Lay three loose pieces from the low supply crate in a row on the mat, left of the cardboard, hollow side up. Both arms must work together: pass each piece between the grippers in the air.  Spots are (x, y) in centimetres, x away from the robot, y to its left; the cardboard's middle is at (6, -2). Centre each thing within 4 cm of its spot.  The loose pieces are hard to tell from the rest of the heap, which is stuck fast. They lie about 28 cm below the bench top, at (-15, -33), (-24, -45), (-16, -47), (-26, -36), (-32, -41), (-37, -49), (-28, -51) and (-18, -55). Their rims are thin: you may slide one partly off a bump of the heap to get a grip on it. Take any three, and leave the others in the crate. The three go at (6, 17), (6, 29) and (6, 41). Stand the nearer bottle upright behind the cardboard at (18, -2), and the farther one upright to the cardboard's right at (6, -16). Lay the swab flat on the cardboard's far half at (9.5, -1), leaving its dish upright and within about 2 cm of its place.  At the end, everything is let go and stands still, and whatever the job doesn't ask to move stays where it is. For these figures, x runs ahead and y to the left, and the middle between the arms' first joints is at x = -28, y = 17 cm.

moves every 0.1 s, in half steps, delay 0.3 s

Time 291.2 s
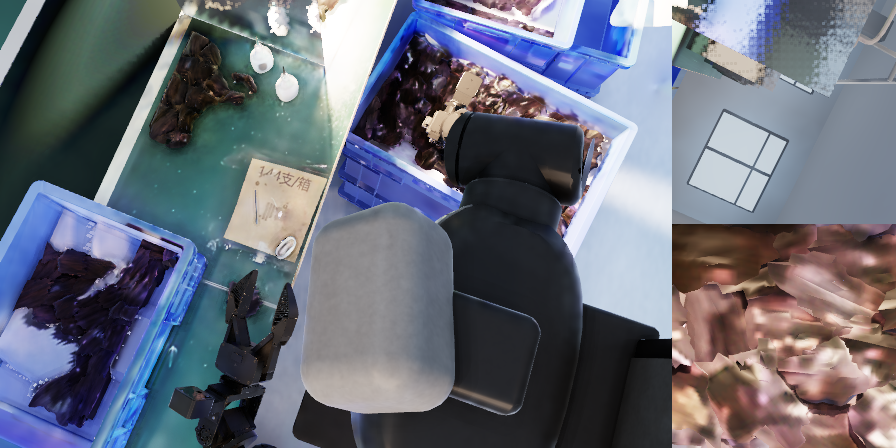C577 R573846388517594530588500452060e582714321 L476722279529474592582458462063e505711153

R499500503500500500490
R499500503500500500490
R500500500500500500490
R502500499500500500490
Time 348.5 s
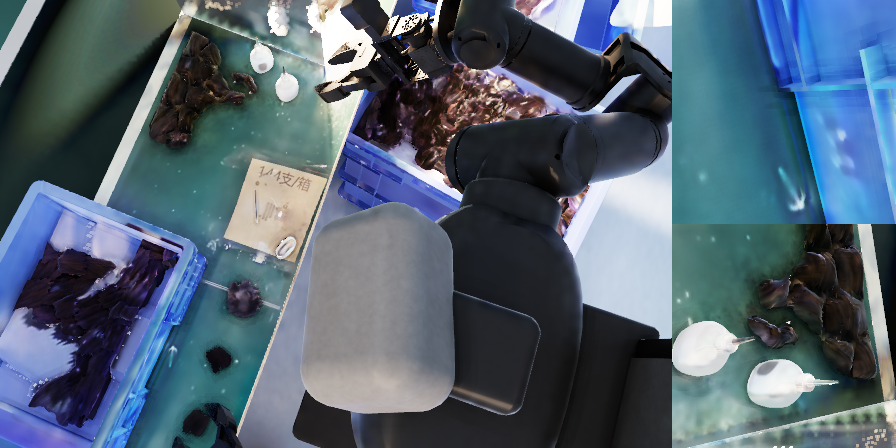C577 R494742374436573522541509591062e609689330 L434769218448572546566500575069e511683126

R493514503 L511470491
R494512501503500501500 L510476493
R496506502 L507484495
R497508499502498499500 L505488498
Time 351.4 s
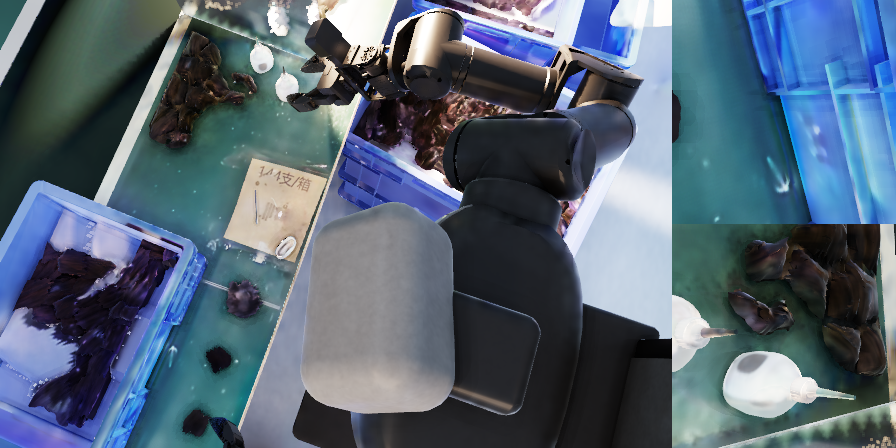C577 R480762380436571529541501591062e598697335 L439757214448572546566500575069e517672121

R487512506
R489508505
R491506504
R493504503
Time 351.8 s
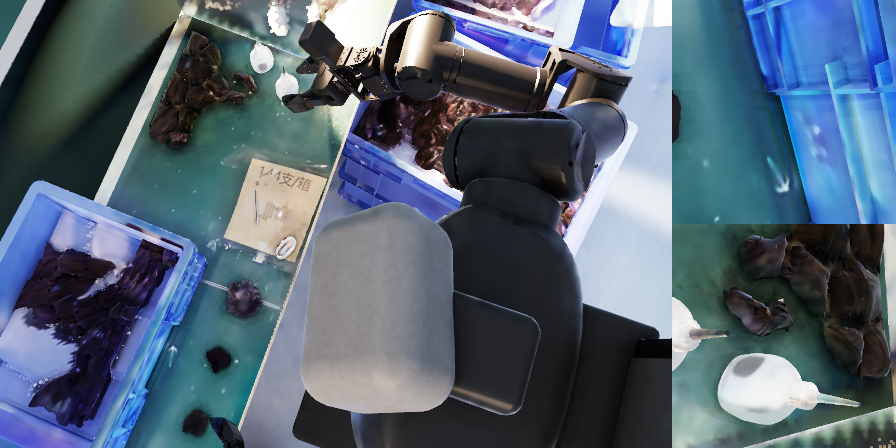C577 R477764381436571529541501591062e596699336 L439757214448572546566500575069e517672121

R493504503
R492504506
R492504506
R493502503
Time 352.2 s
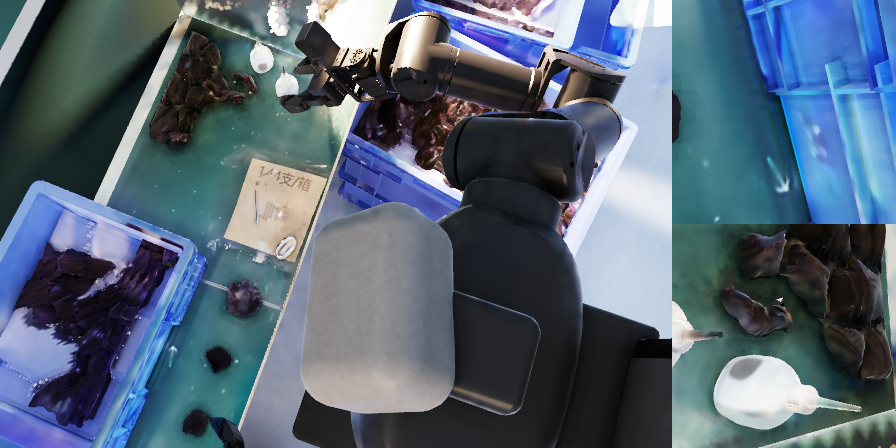C577 R476766382435571529541501591062e594699337 L439757214448572546566500575069e517672121

hold
R498498501502500499469
R499498503502500499469
R498498501502500499477
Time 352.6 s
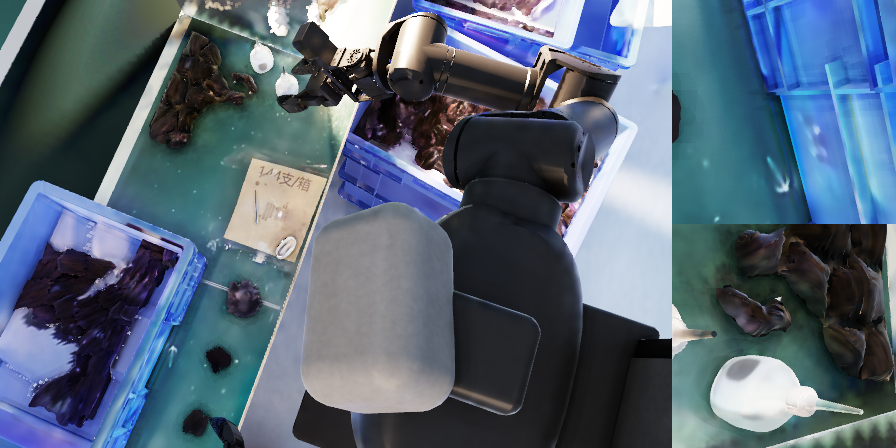C577 R474767382435571528541501591062e593700337 L439757214448572546566500575069e517672121

R498498501500500500486
R500498500500500500486
R500498500500500500486
hold
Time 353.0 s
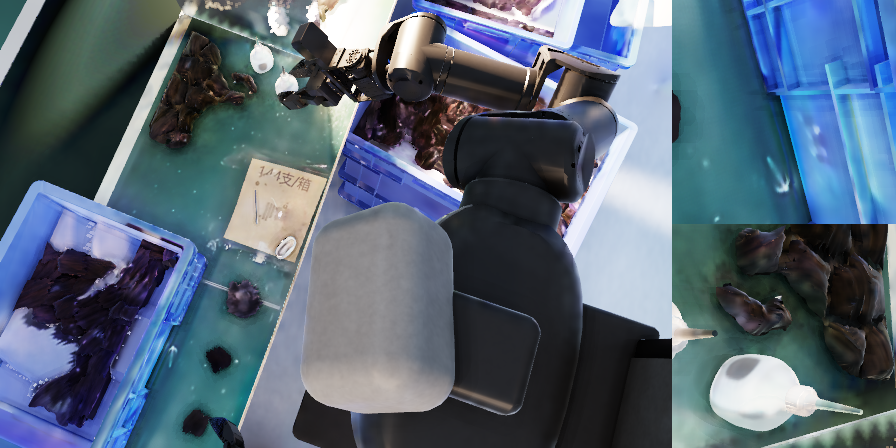C577 R474767382436571529541500591046e593700337 L439757214448572546566500575069e517672121

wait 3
R499494498
R499488498
R489472485
R483460470
R467458453
R462466447
R461472445
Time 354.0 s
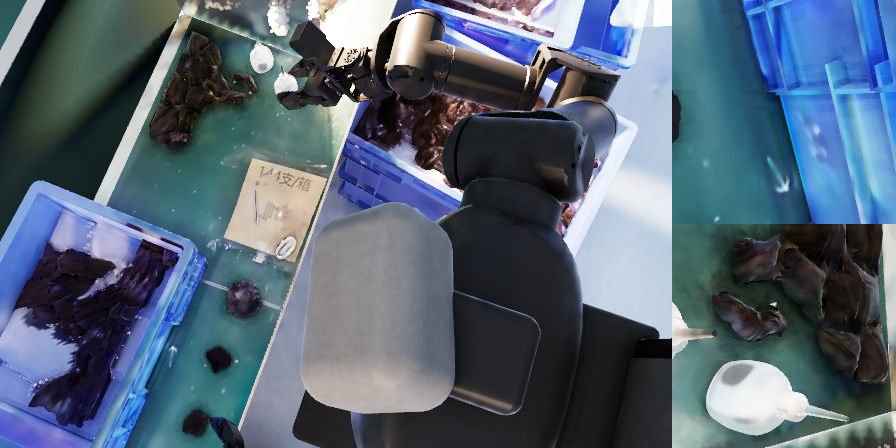C577 R474763380437572529542500591046e592700337 L439757214448572546566500575069e517672121

R458482444
R456490439
R454494430
R467494453
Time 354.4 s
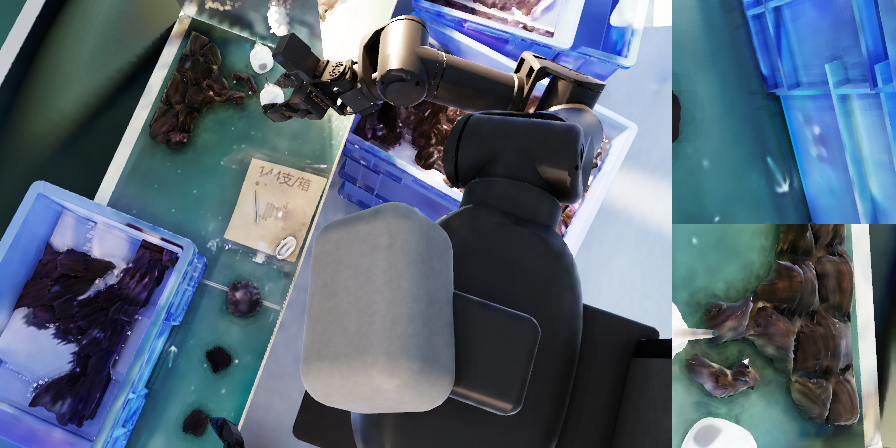C577 R467757371437571530542499591046e587704336 L439757214448572546566500575069e517672121

R467496455
R464500448
R455500432
R467498453
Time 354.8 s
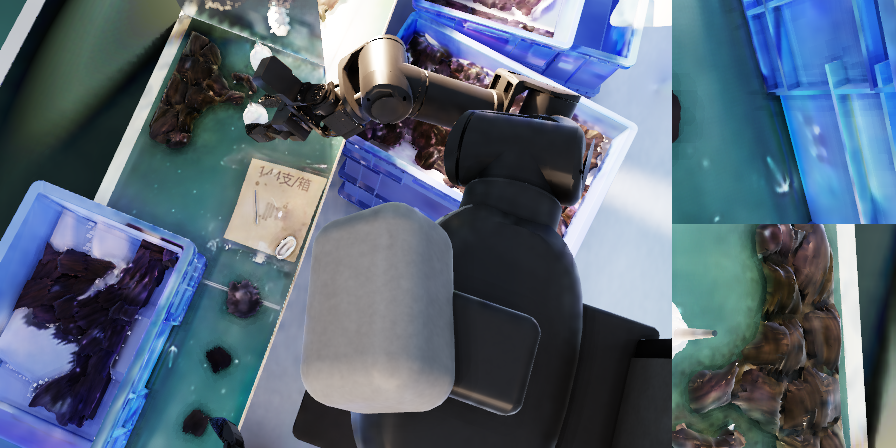C577 R460756360436571529542500591046e581710332 L439757214448572546566500575069e517672121

R467498453e467522469
R462500449e460524463
R455500432
R471502458
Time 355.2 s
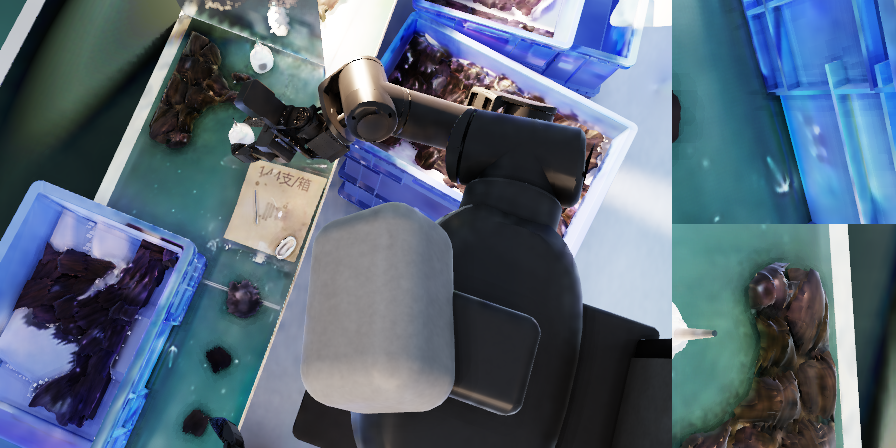C577 R453756350436571529542500591046e574714328 L439757214448572546566500575069e517672121

R473512457
R467522453
R469520450
R478526464e487502501
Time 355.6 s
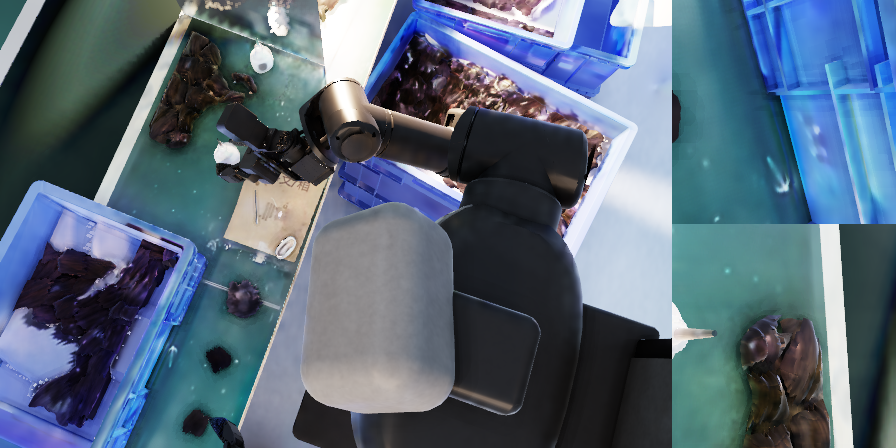C577 R447756341436571529541500591046e567718323 L439757214448572546566500575069e517672121

R478536470e492500506
R489538474
R494530485
R498518495
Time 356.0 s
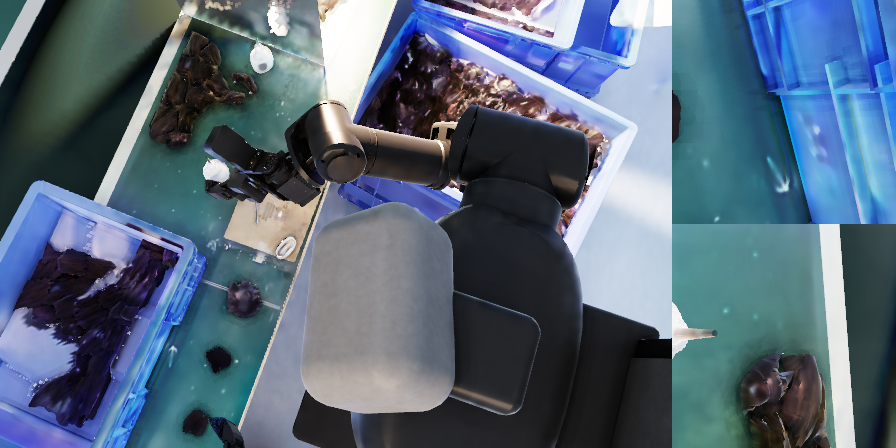C577 R441761333435571529542501591046e563719320 L439757214448572546566500575069e517672121

R500512496
R499506498e501496513
R500506500e501496513
R500502500502500499521
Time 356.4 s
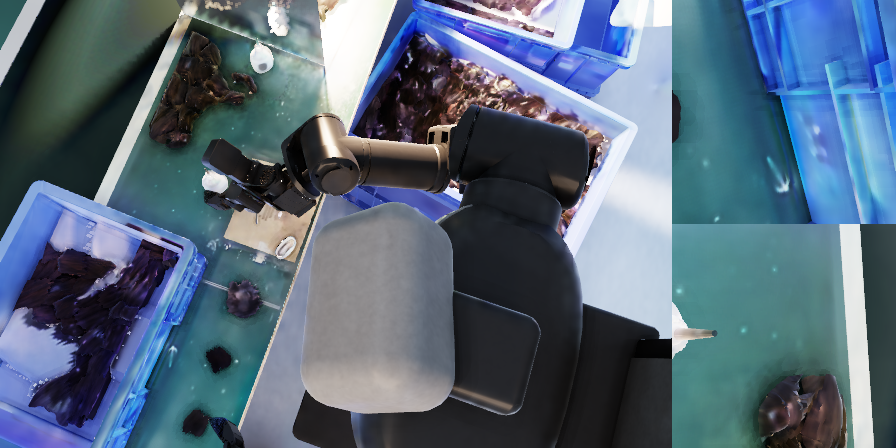C577 R440766330436571529541500591046e563719320 L439757214448572546566500575069e517672121

R499500498500500500521
R499500498500500500517
R499500498500500500507
hold
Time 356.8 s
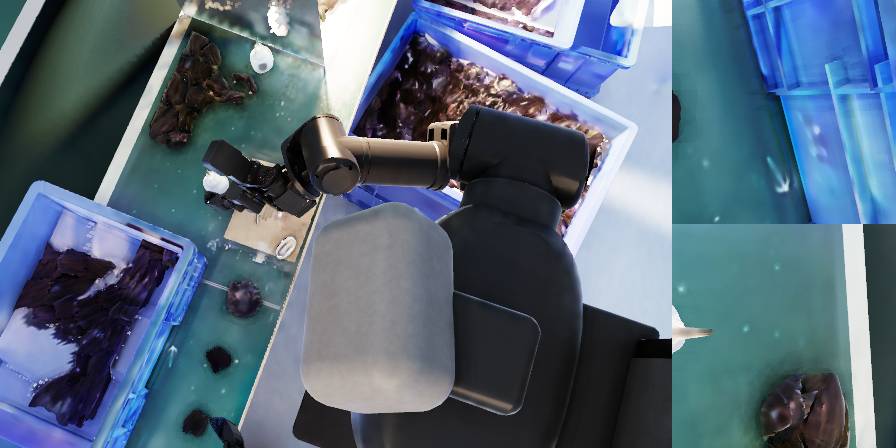C577 R440766331436571529542500591054e563719322 L439757214448572546566500575069e517672121

hold
hold
hold
hold
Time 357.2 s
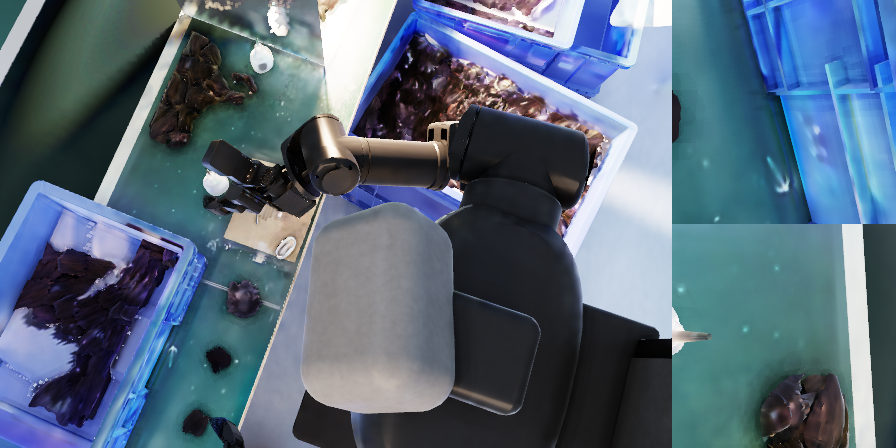C577 R440766330436571529542500591066e563719322 L439757214448572546566500575069e517672121

hold
R507494497
R513486494
R529470485
R542458482
R547452488498504501500
R551450497498508501500e537494495
R545460522498516501500e530496493
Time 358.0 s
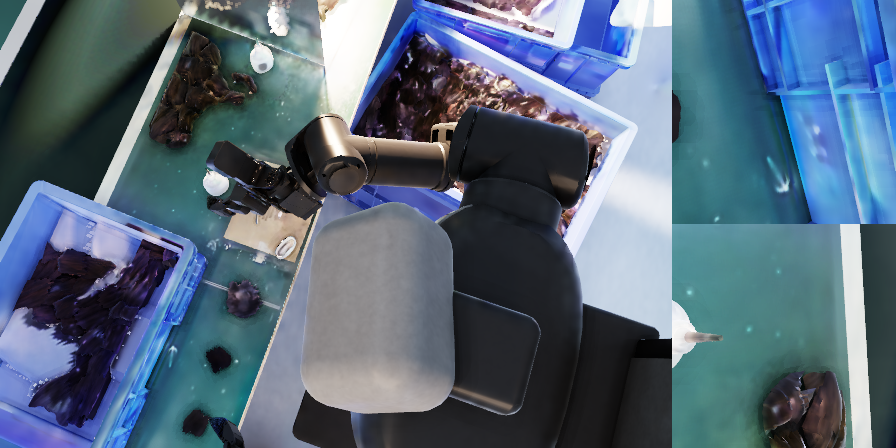C577 R444762329436571530542499591066e565719321 L439757214448572546566500575069e517672121

R539470544500524500500
R535478559500530500500
R529484562500530500500
R519492548500522500500e505498507
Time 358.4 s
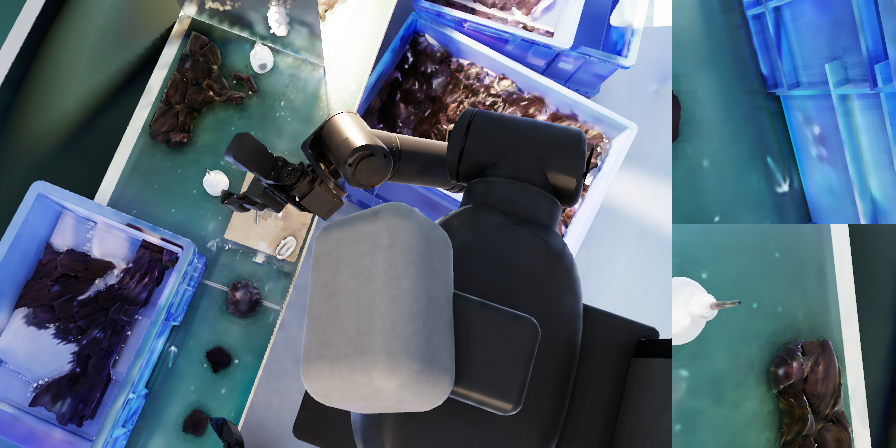C577 R453752331439571535550500587066e571718319 L439757214448572546566500575069e517672121

R518492547498522501500e503496512
R524490559500526500500
R517490549500522500500
R516490547500522500500
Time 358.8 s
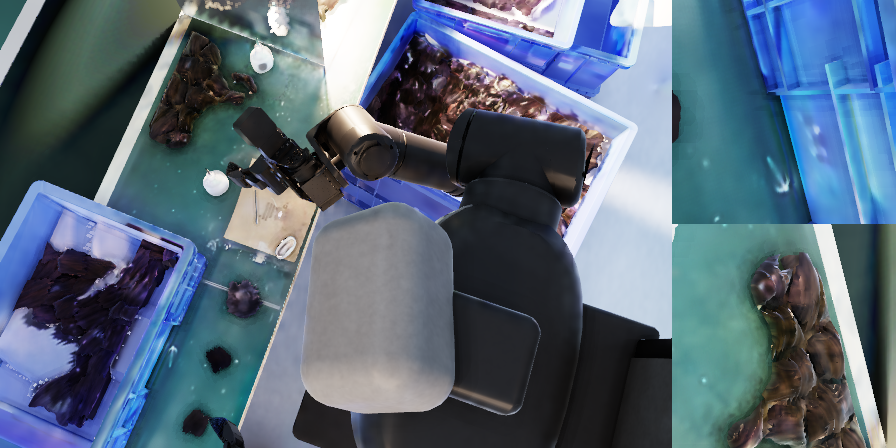C577 R458749342446571546565500576066e571719316 L439756214448572546566500575069e517672121

R522488560498528501500
R517490549498524501500e491500508
R517490549500524500500e489500514
R521488558500526500500
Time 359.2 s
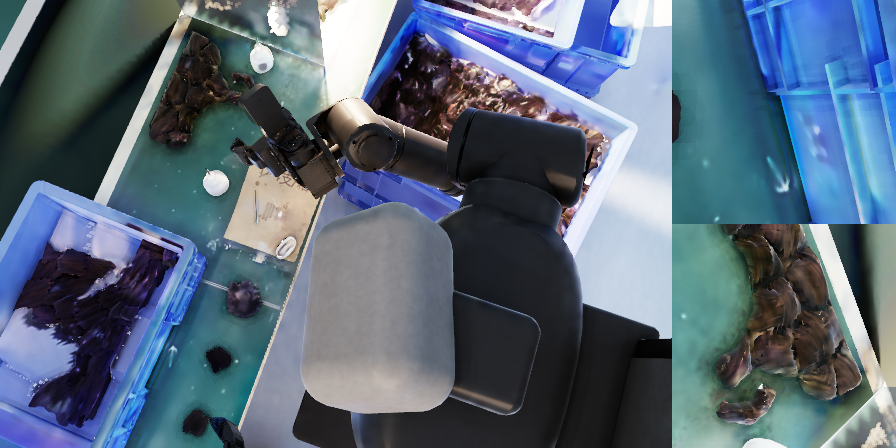C577 R462747353456571555578499563066e570719315 L439756214448572546566500575069e517672121

R515490548500522500500
R510498552500520500500
R509504560500522500500
R511504554500520500500
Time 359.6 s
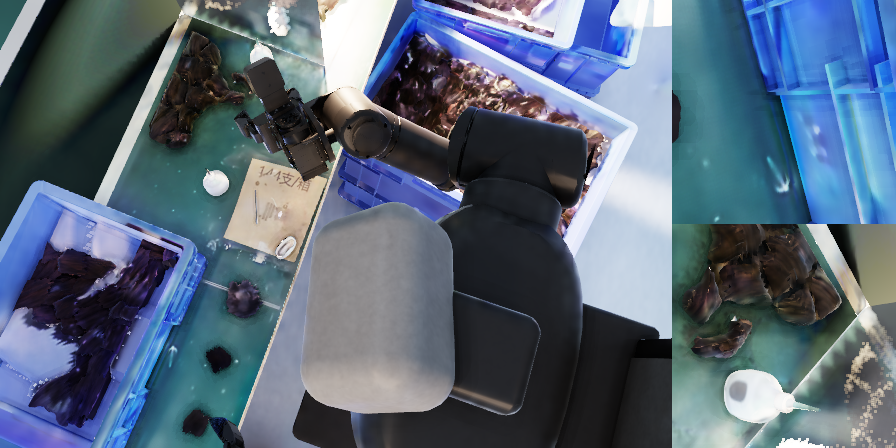C577 R467744364466571562588500548066e567720315 L439756214448572546566500575069e517672121

R500510539498514501500
R498514536500510500500e491496519
R496512530500508500500e494496522
R498510525500506500500
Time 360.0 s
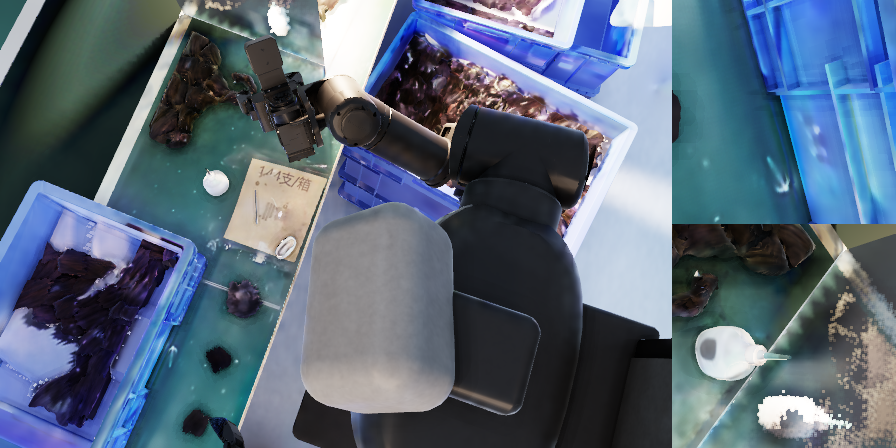C577 R468745374475571566593500536066e562720316 L439756214448572546566500575069e517672121

R497508519
R498506516500504500500
R499504513
R499506512
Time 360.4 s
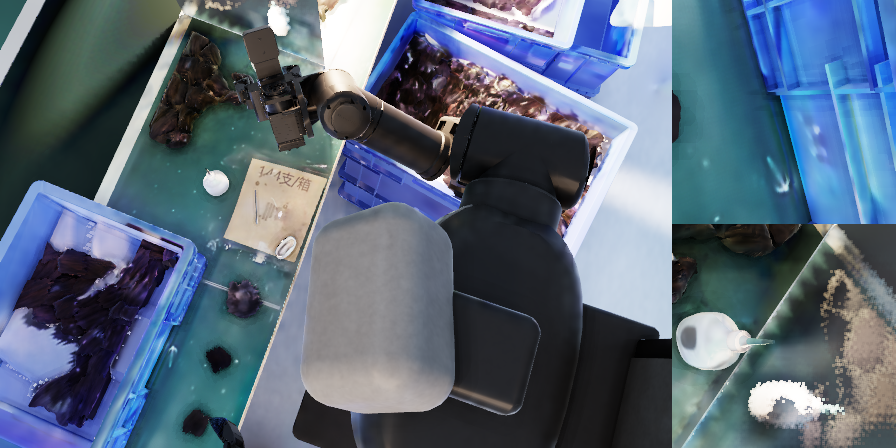C577 R467748379479571567595500530066e560720319 L439756214448572546566500575069e517672121

R499506512500502500500
R499506513
R499504512502504499500
R499504512
